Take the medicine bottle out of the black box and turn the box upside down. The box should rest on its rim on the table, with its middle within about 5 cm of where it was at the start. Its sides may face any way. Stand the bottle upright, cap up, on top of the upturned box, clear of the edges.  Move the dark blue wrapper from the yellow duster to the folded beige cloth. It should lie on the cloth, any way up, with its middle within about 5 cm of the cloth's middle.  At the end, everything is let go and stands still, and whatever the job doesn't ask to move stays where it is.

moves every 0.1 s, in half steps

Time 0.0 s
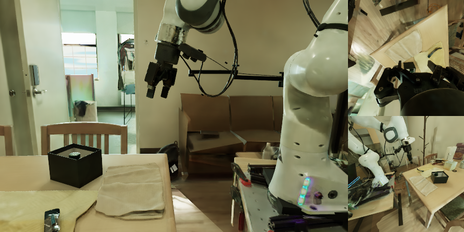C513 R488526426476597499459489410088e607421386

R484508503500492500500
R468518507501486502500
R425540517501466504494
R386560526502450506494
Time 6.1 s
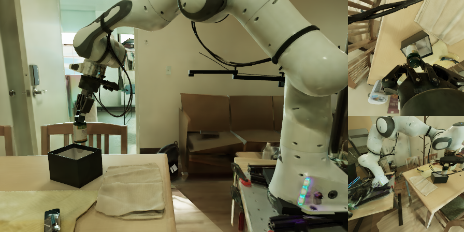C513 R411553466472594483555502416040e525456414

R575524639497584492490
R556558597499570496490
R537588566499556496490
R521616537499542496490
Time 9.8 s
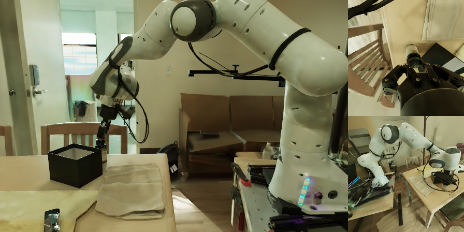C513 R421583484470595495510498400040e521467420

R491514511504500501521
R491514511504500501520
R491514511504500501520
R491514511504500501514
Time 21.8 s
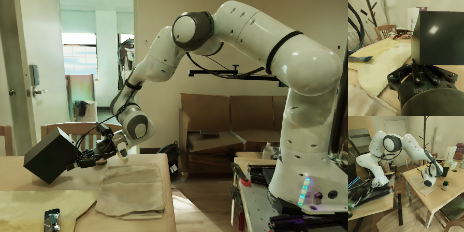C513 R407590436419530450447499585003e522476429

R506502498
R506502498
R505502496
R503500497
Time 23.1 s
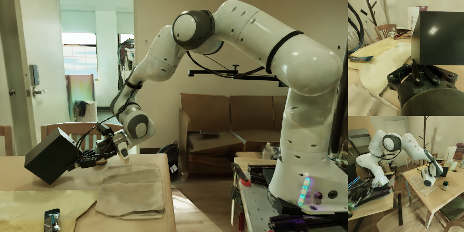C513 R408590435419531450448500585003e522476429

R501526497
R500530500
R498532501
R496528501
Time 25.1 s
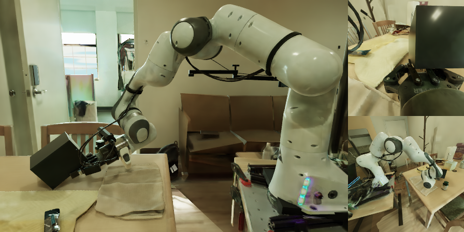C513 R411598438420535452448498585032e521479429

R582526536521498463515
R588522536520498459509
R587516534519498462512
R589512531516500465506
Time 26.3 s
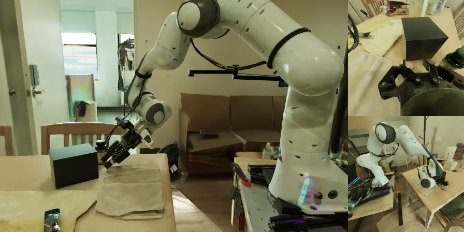C513 R433594460428559463455501589066e527464427

R525388612486552484520
R523412630494556483512
R522450626507548483514
R521476618516540484508
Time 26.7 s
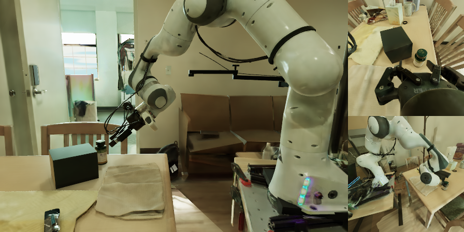C513 R434581480425563481478503598085e531456426

R516494579513526487505
R510502543508516491500
R508504516502510493500
R507506508500508494500
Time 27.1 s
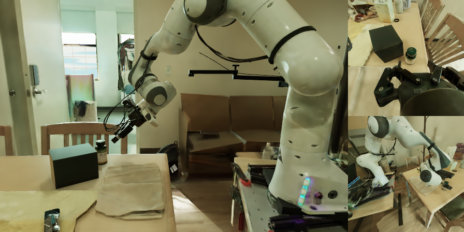C513 R435580486425566489485500599088e531456426

R506506506500506494500
R506506506501506496500
R506504504
R505504502
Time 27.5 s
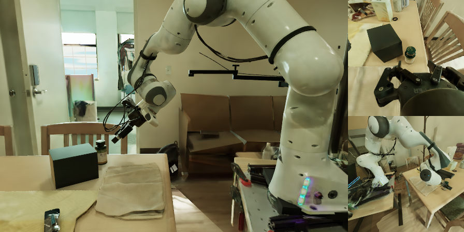C513 R436581487426567491487500599088e531456426

R504502501
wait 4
R490512495
R478522491
R452544484500498500494
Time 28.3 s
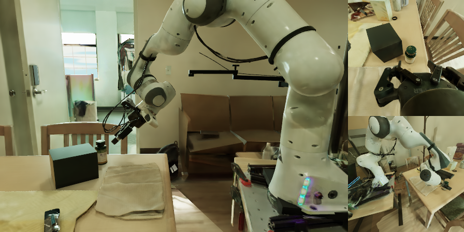C513 R435582486427567491488500599087e530458426

R431562483502498499494
R421568485502500499493
R422568488
R435554497501500502494
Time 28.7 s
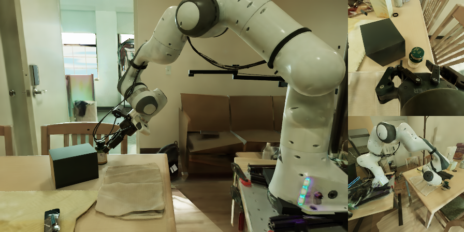C513 R426591482428569490487500599078e525465425

R447540505
R464522512
R475508515
R483500512
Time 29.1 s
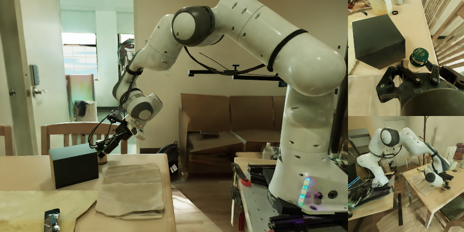C513 R422595482428568490486500599075e522471425

R487498511
R490498508499502503460
R492498507499502503460
R494500506499502503460
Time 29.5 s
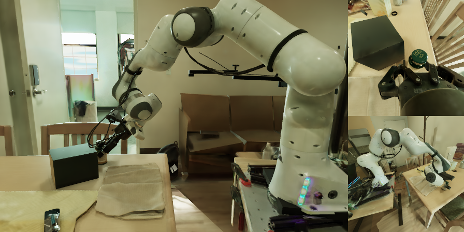C513 R421595482427568491487499599058e522471426

R495500504499500503460
R497500503499500503460
R501500502500500500460
R500500500500500500460
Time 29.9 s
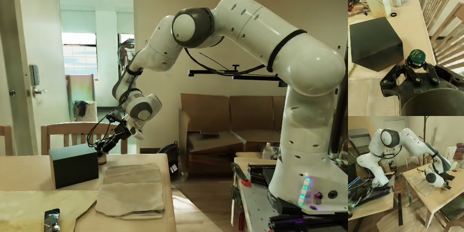C513 R421595483427567491488500599050e522472426

R502500499502498499460
R501500497
R501500497
R501500497
R501500497
R501484497
R501468496
R499420492500496500490
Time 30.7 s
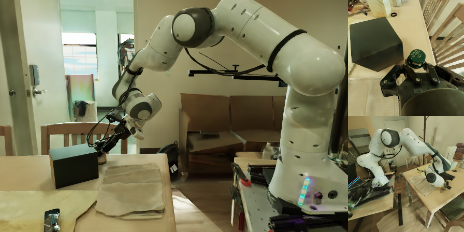C513 R420594483427567491487499599050e523471426

R498374488500494500490
R499332479497492499490
R507310470497492499490
R505332439495486498490
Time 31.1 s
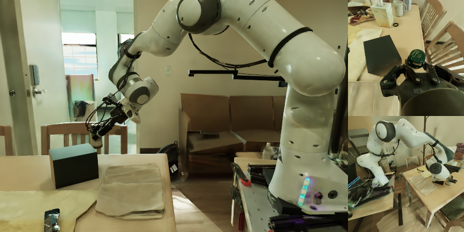C513 R416573484426566490483496598050e526461423

R501362411492482496490
R488420371492478494490
R477462345492474494490
R471500339494478494490
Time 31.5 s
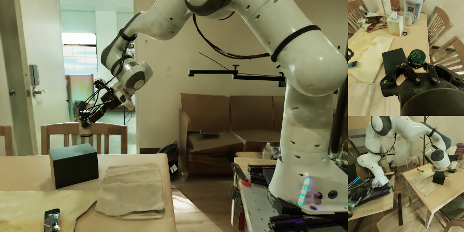C513 R410560468427566481472496596050e529452417

R469518346494482494490
R480522384496490495490
R487518420496498495490
R497512459
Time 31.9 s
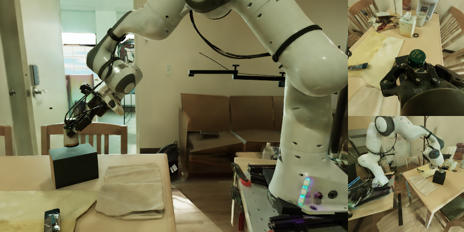C513 R405563450430567476465498594050e526452411

R505504484
R507500496496504499490
R508496499496504499490
R508496499
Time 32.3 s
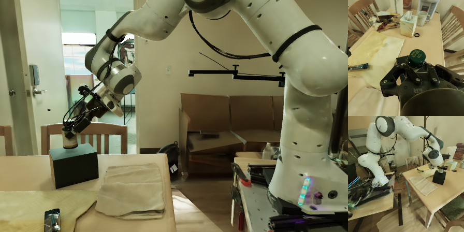C513 R405564449430568476465498594050e526453411

R508496499
R508496499
R508496497
R507496496
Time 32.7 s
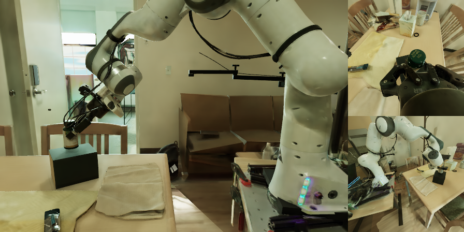C513 R405564449430567476467499594050e526453411

R504494494
R504492492
R502492493
R502494493
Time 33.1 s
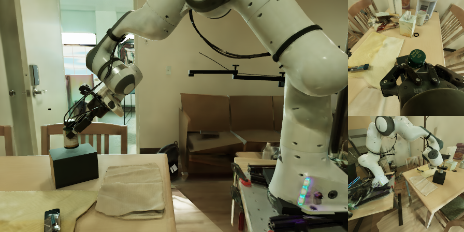C513 R405563449430568476467499594050e526452411

R501498496
hold
hold
hold
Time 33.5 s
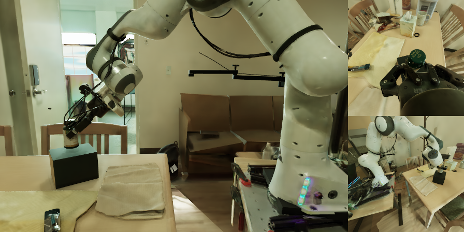C513 R406563449430567476467500594050e526452410

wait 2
R499510503
R499518503
R499526503
R497534503
R495530504
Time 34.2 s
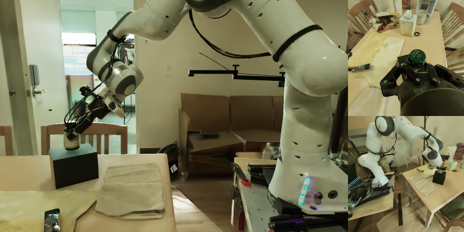C513 R407565448431568475468501595050e526452410

R495524504
R491516505503498501525
R491510505503498503525
R489508506503498503525
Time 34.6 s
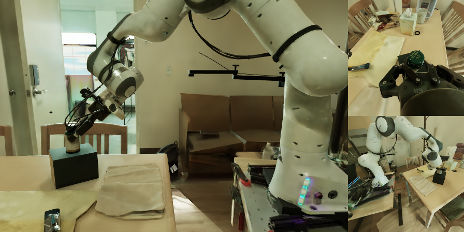C513 R407566448431568475468501595061e526453411

R489508504503498503519
R491510503503498501510
R491508505
R492508503
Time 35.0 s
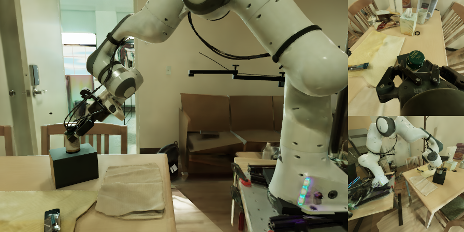C513 R406567448430568475467500594075e525454411

R494504502
R496502501
hold
hold
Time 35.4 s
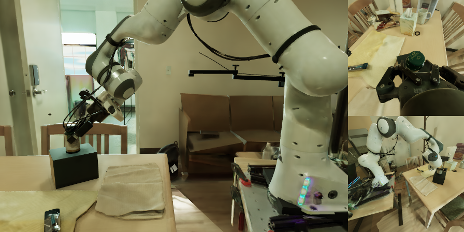C513 R405568448430567475466500594075e525455411

R503498503
R503498503
R513488506
R522476509
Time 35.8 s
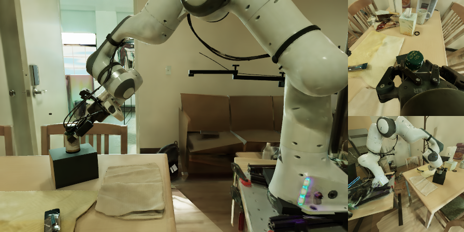C513 R405568449430567476467500594075e525454411

R546446518
R570420525
R591410507505490496505
R604410484506482494505
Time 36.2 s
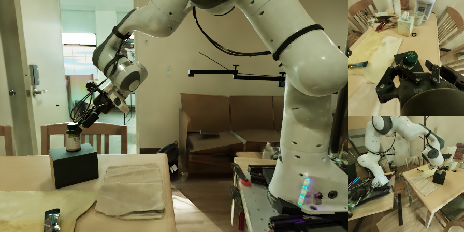C513 R411559455430567477466497594078e530449411

R603440423516458486500
R600470371525440481500
R594496337534426476500
R589510322538422476500
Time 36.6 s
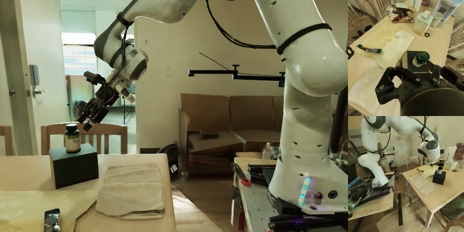C513 R421555439444576468440488579080e537440406

R586518323540420476500
R582520333541420478500
R574528346542420480495
R564536354542420481495
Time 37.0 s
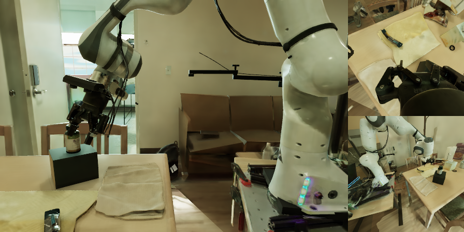C513 R428559413467588466411484543077e539436397

R552548360542418481495
R540558364543418483500
R527570368543418483500
R513584371544418485500
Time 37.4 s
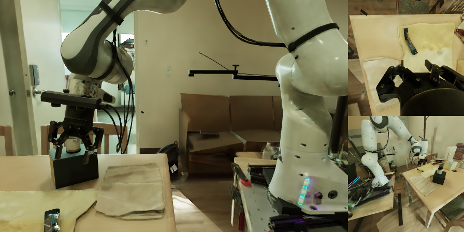C513 R433567389488596476401487497074e536438388

R499590380542422486500
R489592387540426486500
R486574420532442489500
R487556449525458492500
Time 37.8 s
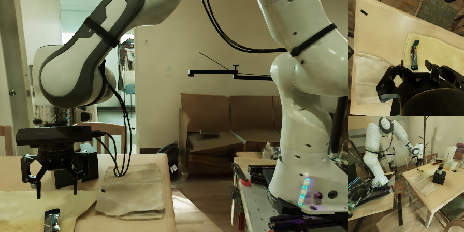C513 R432579369499600490409495460074e529445378

R489530487516476492500
R495512510513488494500
R499500522509494495500
R503496520507496496500
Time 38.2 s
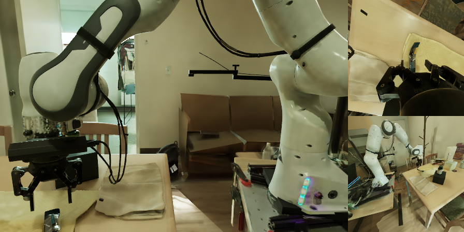C513 R430582367500600494412497453074e526448375

R507496515507498496500
R508496512507498496500
R507498508505498496500
R506498504
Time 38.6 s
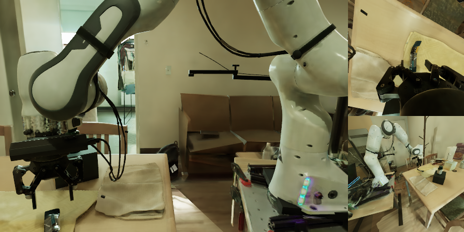C513 R431582369502600496412500452074e527448375

hold
hold
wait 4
R497516499500504500500
R495532498500506500500
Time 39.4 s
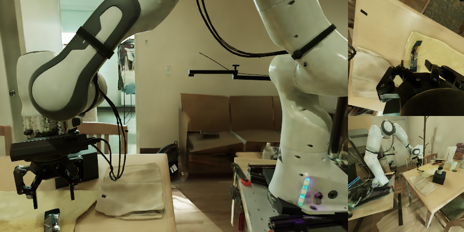C513 R431582369503600497412501452074e526449374

R489564498500512500494
R480592496501518502494
R475600496499518503494
R472600493498516505500
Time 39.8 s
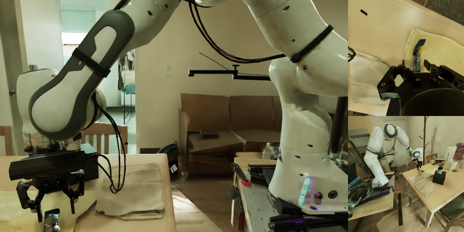C513 R431593370504600498409503458066e522455373

R476578491498512505500
R478558491496508506500
R481532487496506506500
R483514489495504504500
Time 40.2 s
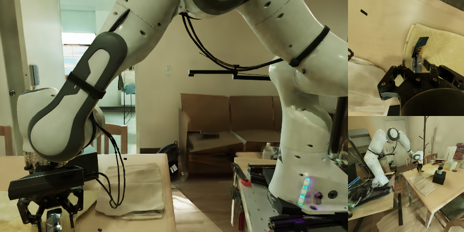C513 R430601370504600499408503460066e518461372

R485506488495504504460
R488502489495504504460
R492504488495504504460
R494506489495504504460
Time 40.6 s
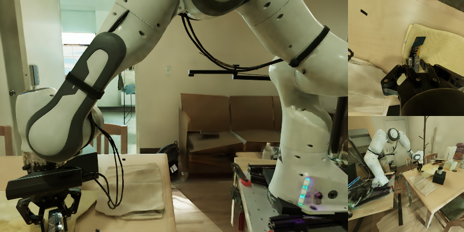C513 R429601370503600498408502461040e518461372

R495506491497504503460
R496506493497502503464
R497504497498500501464
R497502499498500501464
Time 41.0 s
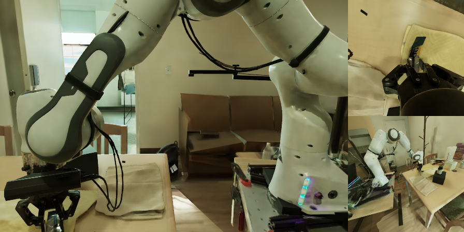C513 R429602369502600497407501462036e518462372

hold
hold
hold
hold
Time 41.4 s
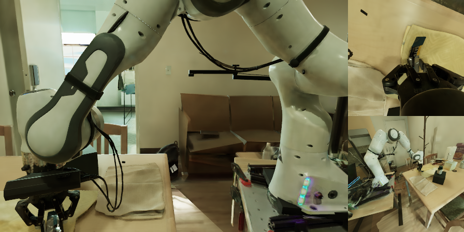C513 R429602369502600497407500462036e518462372

R501488504
R504474507
R509442514
R513410521
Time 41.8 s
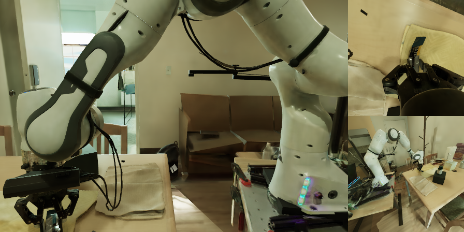C513 R427600369501600496407499463036e518461373

R520402521
R529406522
R536432517
R537456515502498495490
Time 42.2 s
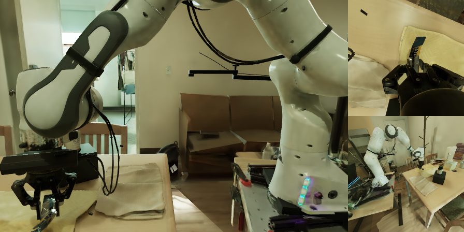C513 R426590371499600495407498463036e522455374

R536474513502498495490
R532482512504498494490
R529482511504498494490
R525480511502498495490
